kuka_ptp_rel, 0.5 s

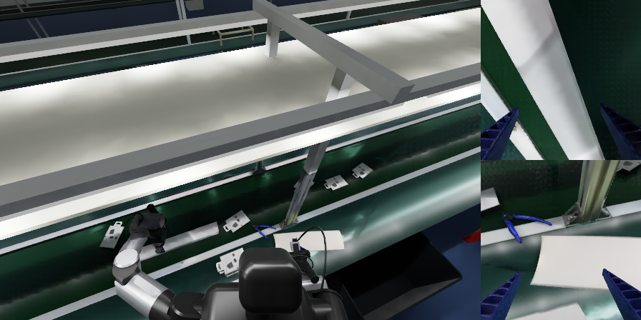R joints 25 -12 8 -135 -12 48 -93, 336 -216 88, 80 12 -59, 14 -99 -2, 103. L joints -56 75 -67 -63 95 66 -3, 389 474 76, 0 6 -100, 100 2 0, 103. Camera -50 38 1284, 65 0 -76, -2 -100 -2

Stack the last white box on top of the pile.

L: PTP_REL {A1 -3.40, A2 -3.38, A3 -0.32, A4 -9.27, A5 -9.77, A6 1.73, A7 4.87}
L: GRIP(103.0)
